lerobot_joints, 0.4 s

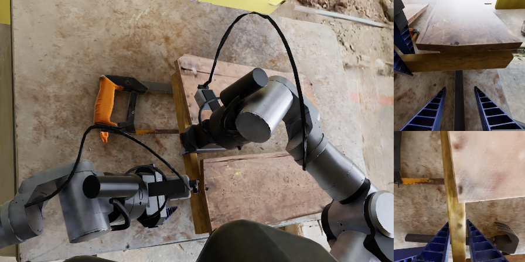R joints -89 -52 73 -94 -95 84 -50, 374 -122 58, -3 6 -100, 37 -93 -7, 27. L joints -13 22 -38 -134 33 64 102, 267 -111 55, 31 -81 -50, -94 -35 0, 51. Camera 71 243 860, 38 -40 -84, 18 -86 49
{"right_j1.pos": -89.2, "right_j2.pos": -52.4, "right_j3.pos": 73.1, "right_j4.pos": -93.6, "right_j5.pos": -95.4, "right_j6.pos": 84.3, "right_j7.pos": -50.2, "right_grip.pos": 26, "left_j1.pos": -13.0, "left_j2.pos": 21.7, "left_j3.pos": -38.4, "left_j4.pos": -134.1, "left_j5.pos": 32.9, "left_j6.pos": 63.7, "left_j7.pos": 102.3, "left_grip.pos": 49}

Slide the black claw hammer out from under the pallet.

{"right_j1.pos": -90.6, "right_j2.pos": -56.7, "right_j3.pos": 68.9, "right_j4.pos": -92.7, "right_j5.pos": -101.6, "right_j6.pos": 86.5, "right_j7.pos": -54.3, "right_grip.pos": 0, "left_j1.pos": -13.0, "left_j2.pos": 21.7, "left_j3.pos": -38.4, "left_j4.pos": -134.1, "left_j5.pos": 32.9, "left_j6.pos": 63.7, "left_j7.pos": 102.3, "left_grip.pos": 48}
